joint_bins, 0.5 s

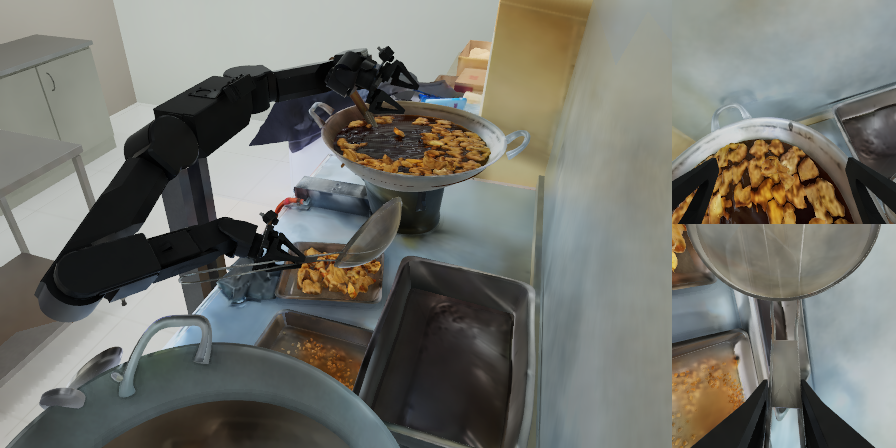R joints -33 73 73 -140 13 -9 50, 327 -218 235, 90 25 -36, 41 -14 90, 25. L joints 91 -50 -77 130 38 58 -82, 458 202 481, 94 0 -35, -12 -94 -31, 99. Camera 698 -1001 924, -28 78 -56, 94 34 0

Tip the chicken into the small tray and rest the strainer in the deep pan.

103 92 118 158 75 138 140 0 128 128 128 128 128 128 128 252
